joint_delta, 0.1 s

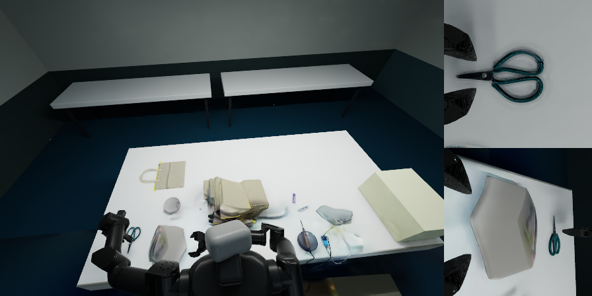R joints 141 -162 -99 -109 -36 41 2, 249 241 82, 7 80 -60, 100 -9 0, 87. L joints -43 68 -48 -57 22 67 -54, 319 675 62, -5 1 -100, -7 -100 -1, 42. Camera -70 12 1349, 68 -4 -73, -9 -100 -3

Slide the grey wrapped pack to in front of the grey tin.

done
